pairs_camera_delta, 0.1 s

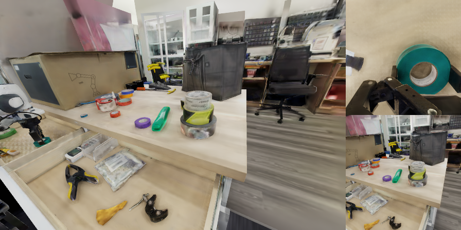R -787 160 750, 7 90 44, -67 -28 68, 72. Camera 281, -7 -89 -44

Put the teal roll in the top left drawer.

grip=+17
